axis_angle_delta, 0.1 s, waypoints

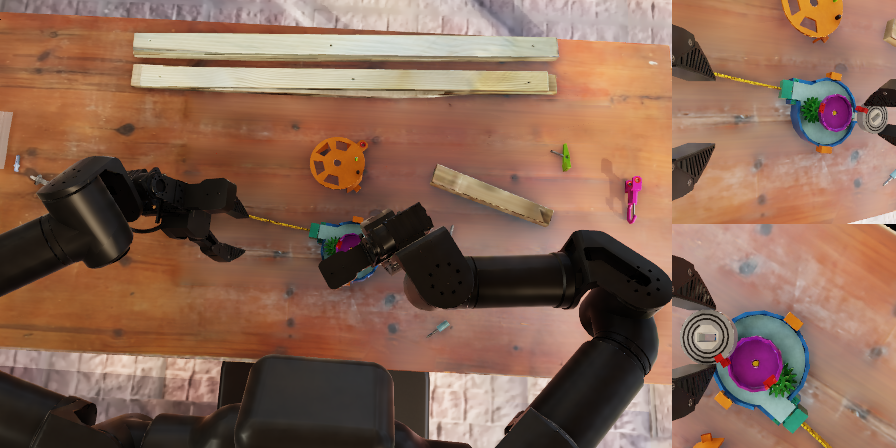R 336 -93 94, 6 -1 -100, 83 56 5, 52. L 340 171 125, 0 -42 -91, -100 0 0, 60. Camera 141 -22 1122, 22 2 -97, 7 -100 0

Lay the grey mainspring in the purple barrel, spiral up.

right position: 0.4 4.6 0.3; rotation: 0.00 0.32 0.95 9.3; gripper: 1.1
left position: 0.0 -0.1 0.0; rotation: -0.10 -0.54 -0.83 0.6; gripper: 6.0
